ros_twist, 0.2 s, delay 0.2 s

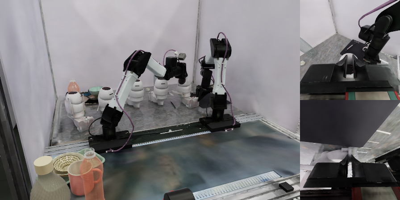R 254 -334 46, -8 16 -98, -97 -25 3, 10. L 337 -262 203, 55 -83 -5, -83 -55 2, 16. Camera -951 423 584, 88 -30 -37, -32 -95 0

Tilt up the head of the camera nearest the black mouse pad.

right_twist: {linear: {x: -0.002, y: 0.005, z: 0.006}, angular: {x: 0.04, y: 0.00, z: 0.01}}
right_gripper: {position: 0.000}
left_twist: {linear: {x: 0.035, y: -0.050, z: -0.038}, angular: {x: 0.06, y: 0.04, z: 0.01}}
left_gripper: {position: 0.016}
